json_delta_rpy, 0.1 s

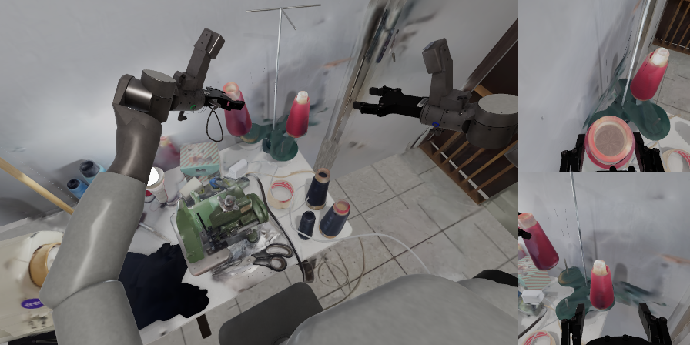R 453 -403 364, 88 30 -38, 32 -95 -1, 67. L 646 -108 322, 34 -73 -60, -90 -43 1, 58. Camera 123 65 815, 47 -23 -85, -44 -90 0

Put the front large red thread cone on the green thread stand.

{"right": {"grip": 0.97}, "left": {"position": {"x": -18.1, "y": -27.9, "z": -2.6}, "rotation": {"roll": 1.1, "pitch": 0.7, "yaw": -0.4}, "grip": 0.60}}
